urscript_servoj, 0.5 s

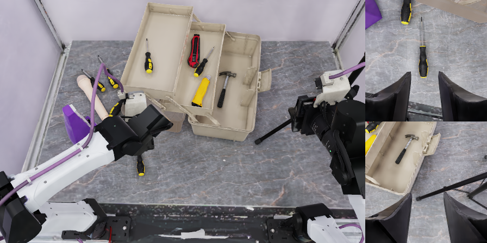R joints 11 40 57 -37 1 0, 248 -255 306, 92 17 -34, 18 -98 0, 46. L joints -48 70 61 -59 -35 -49, 220 176 172, 63 16 -76, 17 -98 -6, 35. Camera -169 17 962, 50 3 -87, 2 -100 -3
servoj([0.1833, 0.7015, 0.9963, -0.6393, 0.0095, 0.0052]) # right
rq_move(124) # right
servoj([-0.8293, 1.2145, 1.0564, -1.0294, -0.6180, -0.8599]) # left
rq_move(155) # left

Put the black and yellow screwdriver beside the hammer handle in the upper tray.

servoj([-0.9001, 1.1261, 0.7708, -0.8640, -0.6351, -0.9774]) # left
rq_move(157) # left
